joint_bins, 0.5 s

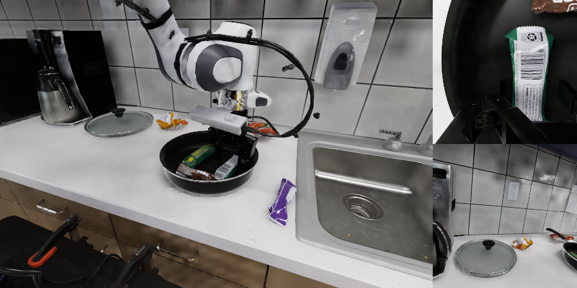R joints -10 21 -12 -129 10 150 -17, 503 -202 32, 0 1 -100, 25 97 1, 60. Camera 9 -335 362, 83 30 -47, 34 -94 1

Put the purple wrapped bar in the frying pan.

118 108 120 128 119 109 111 174
